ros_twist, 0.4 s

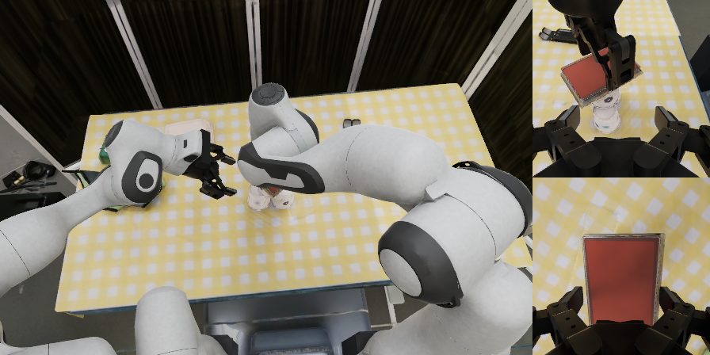R 477 51 184, 1 1 -100, -62 78 0, 85. L 438 150 223, 3 -70 -71, -100 -5 0, 85. Camera -45 49 1121, 47 1 -88, -2 -100 -2

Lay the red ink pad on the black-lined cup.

right_twist: {linear: {x: 0.000, y: 0.000, z: 0.111}, angular: {x: 0.00, y: 0.00, z: 0.00}}
right_gripper: {position: 0.085}
left_twist: {linear: {x: 0.000, y: 0.000, z: 0.000}, angular: {x: 0.00, y: 0.00, z: 0.00}}
left_gripper: {position: 0.085}
